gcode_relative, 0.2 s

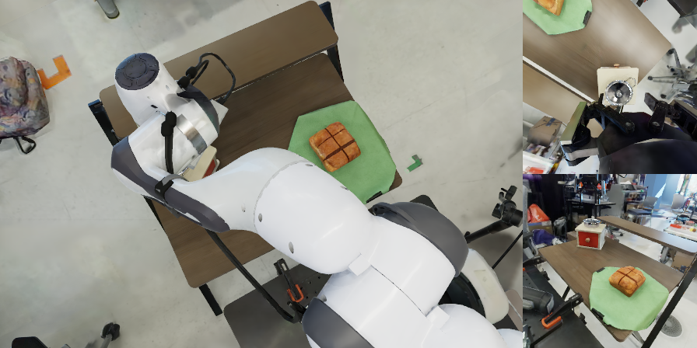R 666 250 239, -1 0 -100, -61 79 0, 87. Camera 279 238 1197, 25 -13 -96, -45 -89 0

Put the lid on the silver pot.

G91 G1 X0.5 Y0.6 Z0.2 A0.0 B0.0 C0.0 S87.8
